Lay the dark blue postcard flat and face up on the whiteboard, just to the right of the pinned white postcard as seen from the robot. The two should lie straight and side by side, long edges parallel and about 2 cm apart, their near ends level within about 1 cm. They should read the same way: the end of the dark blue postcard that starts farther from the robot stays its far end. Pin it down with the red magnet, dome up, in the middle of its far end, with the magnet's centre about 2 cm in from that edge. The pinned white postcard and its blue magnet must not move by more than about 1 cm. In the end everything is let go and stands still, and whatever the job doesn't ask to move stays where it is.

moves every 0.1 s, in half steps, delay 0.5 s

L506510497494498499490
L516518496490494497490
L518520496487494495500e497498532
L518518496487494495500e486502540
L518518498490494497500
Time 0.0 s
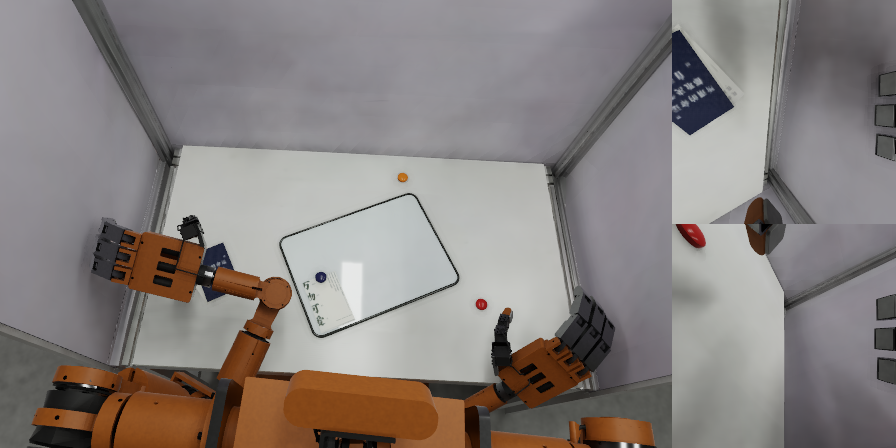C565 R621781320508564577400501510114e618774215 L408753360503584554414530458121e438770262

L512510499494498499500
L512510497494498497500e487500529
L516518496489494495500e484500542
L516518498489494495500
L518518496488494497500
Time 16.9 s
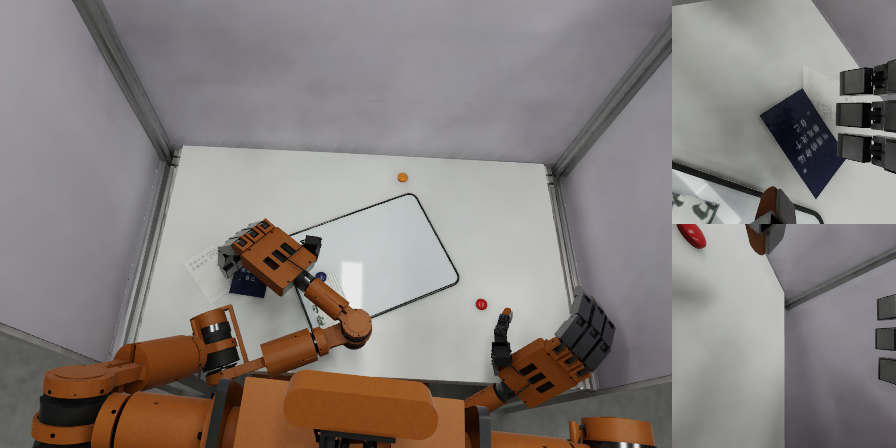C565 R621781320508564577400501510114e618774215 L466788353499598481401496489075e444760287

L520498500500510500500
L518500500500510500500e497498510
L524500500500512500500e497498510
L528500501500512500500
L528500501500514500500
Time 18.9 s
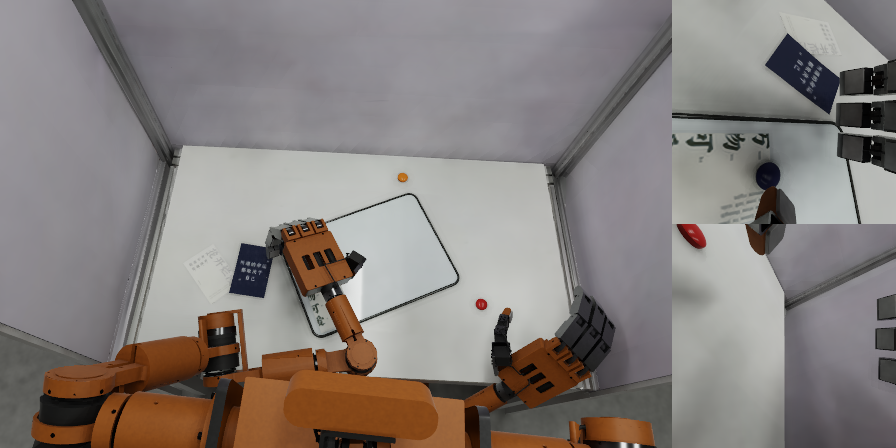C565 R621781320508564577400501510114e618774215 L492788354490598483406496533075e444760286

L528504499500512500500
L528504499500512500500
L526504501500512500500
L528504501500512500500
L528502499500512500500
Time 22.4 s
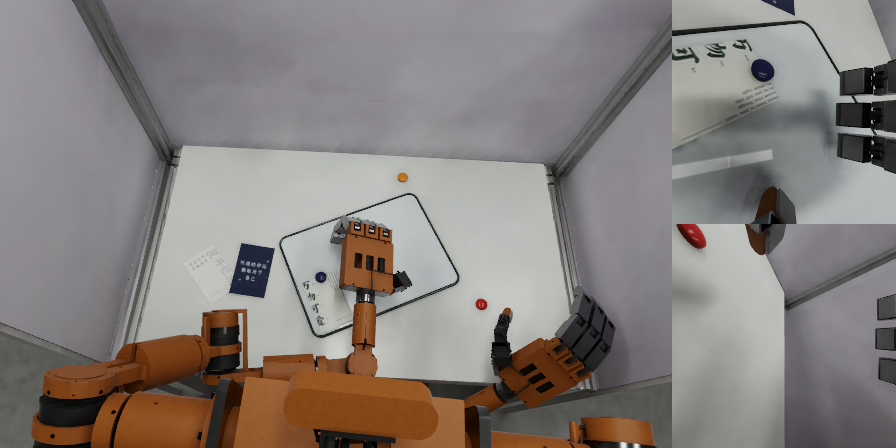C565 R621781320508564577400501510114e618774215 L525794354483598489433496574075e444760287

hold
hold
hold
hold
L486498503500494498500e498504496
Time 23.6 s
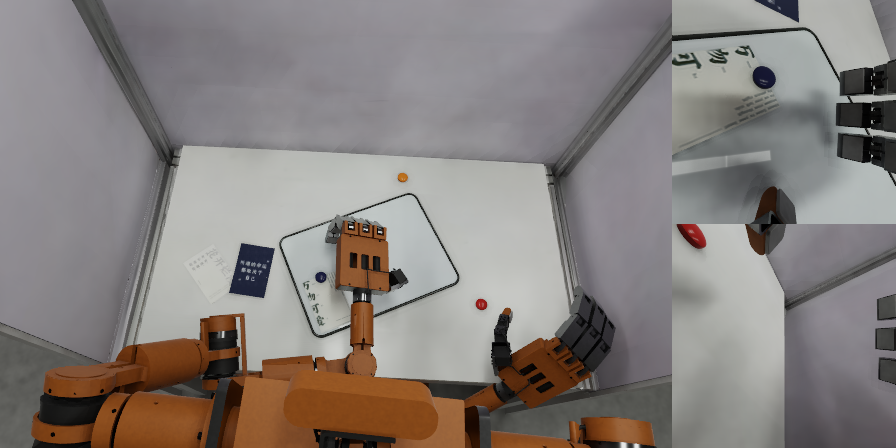C565 R621781320508564577400501510114e618774215 L519792355486598489426497568075e443762283

L356498432504442504500e484514463
L417500452502464504500e490508477
L470500481500488502500e497502492
L494500497
hold
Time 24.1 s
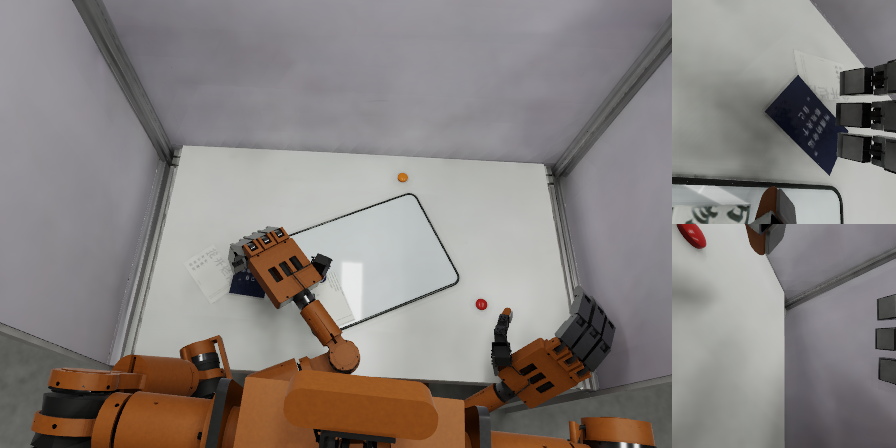C565 R621781320508564577400501510114e618774215 L466789348493599486400494506075e438768272

hold
hold
L498506502500502502483
L496512504500504502483
L496514504500504502500
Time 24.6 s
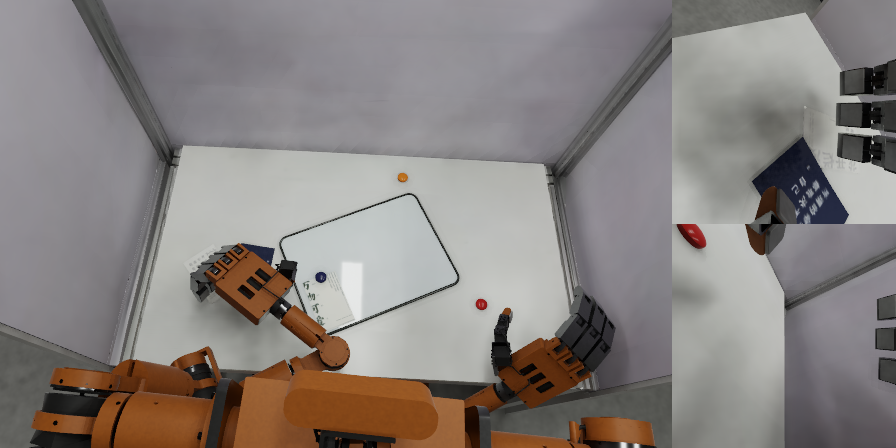C565 R621781320508564577400501510114e618774215 L450789340495599486402492484075e435770267

L496514502
L498512502500502502500e488502515
L498510502500504504500e486502520
L496510504
L496508502
L498506502502502502500
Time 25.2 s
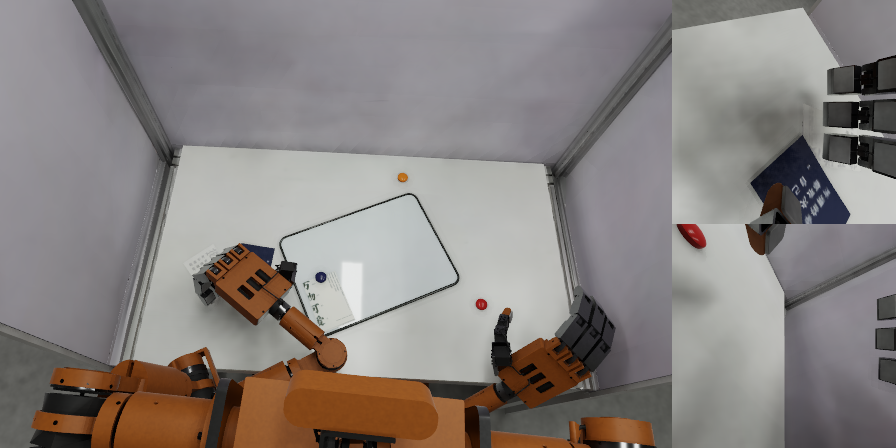C565 R621781320508564577400501510114e618774215 L450791341493599487401491486058e434770267

L498508502
L498506502
L498504500e491500513
L500504500e491500513
L500506500
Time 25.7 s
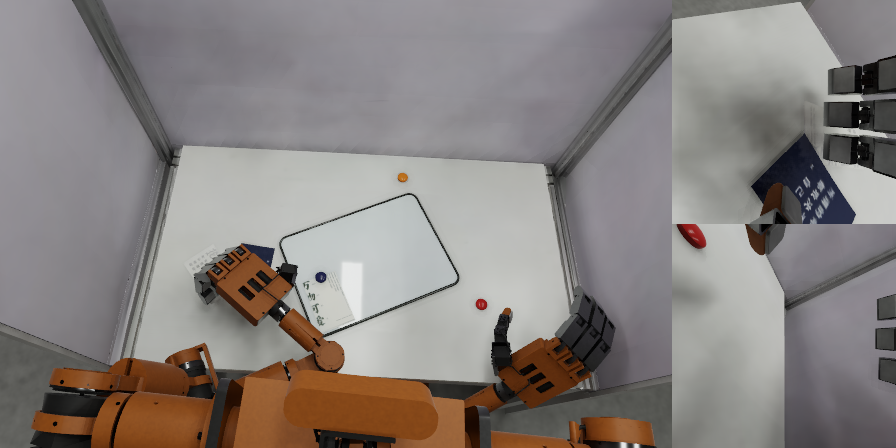C565 R621781320508564577400501510114e618774215 L449793342491599488401489488058e431771269

L500506500
L498504500
L498504500
L500504500
L500506500
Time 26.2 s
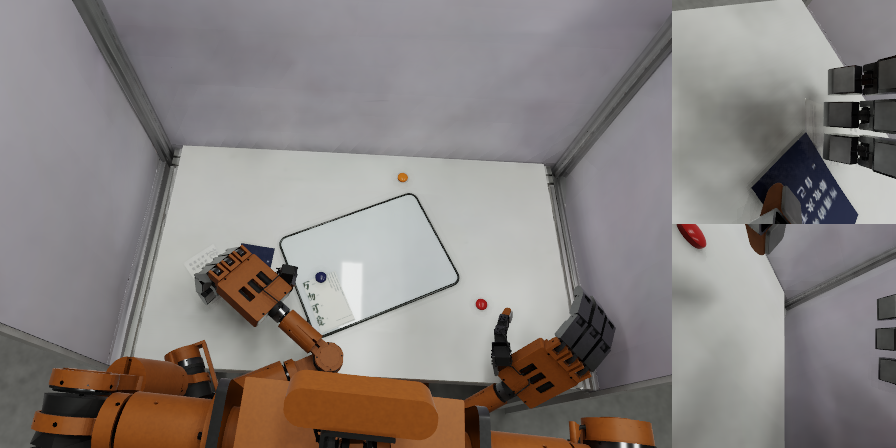C565 R621781320508564577400501510114e618774215 L449795342490599488401489489058e430771270

L500506500e493500511
L500504500e493500513
L500504500
L500504500
hold
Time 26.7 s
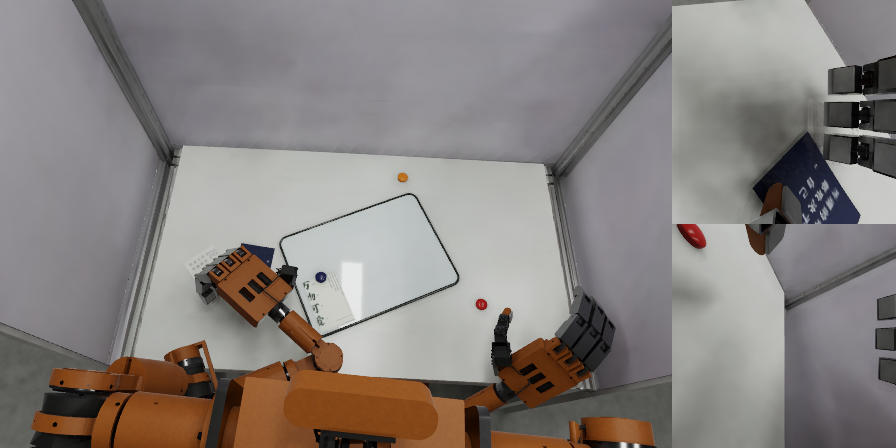C565 R621781320508564577400501510114e618774215 L449796342490599488401489489058e430771270

hold
hold
hold
L500502500
L498504500
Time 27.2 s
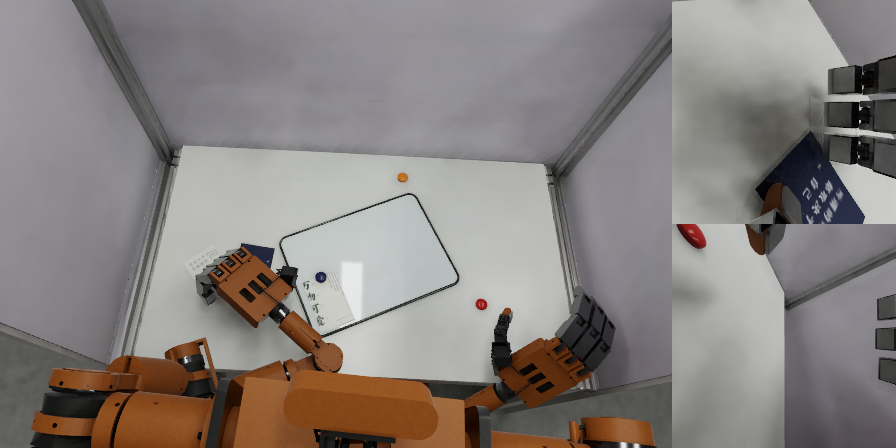C565 R621781320508564577400501510114e618774215 L449797342490599488401489489058e430771272

L498504500
L500506500
L500506500
L498504500498502498500
hold
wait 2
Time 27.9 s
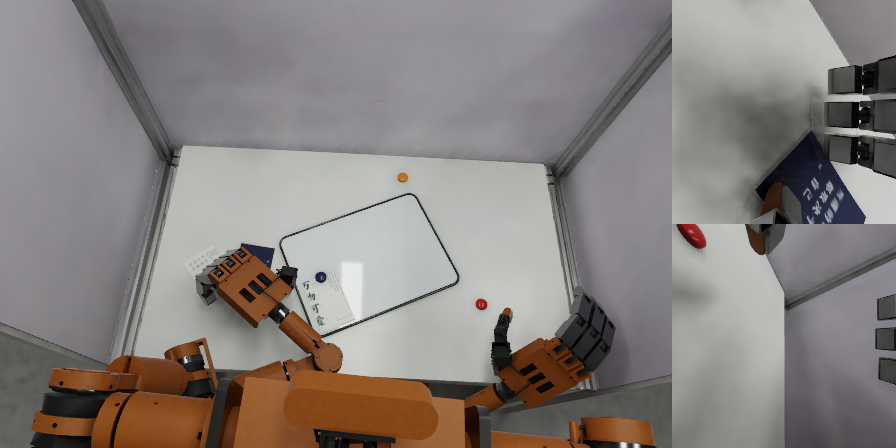C565 R621781320508564577400501510114e618774215 L449798342490599488401489489058e429771272

hold
L500502500
L500504500
L500506500
L500506500
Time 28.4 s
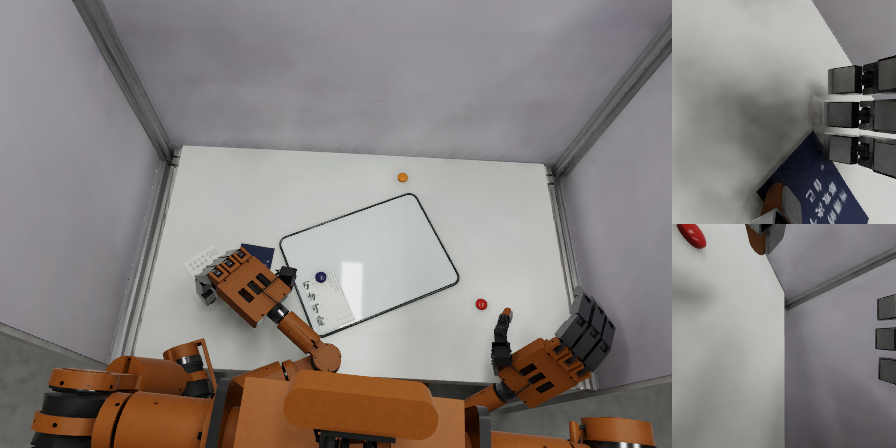C565 R621781320508564577400501510114e618774215 L449799342491599488401489490058e429771271

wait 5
L498500496500498502500
L493500493
L491502493
L493502493502498502500
L493500495
L496500496
